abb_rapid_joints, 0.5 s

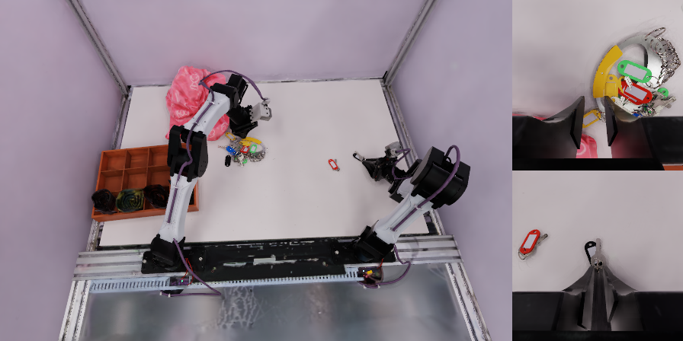R joints -40 109 24 52 -65 -29, 331 -392 17, 86 46 -22, 47 -88 -1, 15. L joints -22 143 130 -63 23 62, 468 67 41, 5 -45 -89, -100 -6 -2, 28. Camera -177 47 947, 47 -2 -89, -5 -100 0
T_ROB_R: MoveAbsJ [-40.3,108.5,24.3,52.0,-65.1,-29.1], vmax, fine, tool0;
T_ROB_R: g_MoveTo 15.1;
T_ROB_L: MoveAbsJ [-22.5,142.6,129.6,-63.5,23.4,61.5], vmax, fine, tool0;
T_ROB_L: g_MoveTo 27.7;

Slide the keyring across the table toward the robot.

T_ROB_R: g_MoveTo 14.9;
T_ROB_L: MoveAbsJ [-23.0,142.6,126.3,-60.3,23.6,62.2], vmax, fine, tool0;
T_ROB_L: g_MoveTo 27.3;
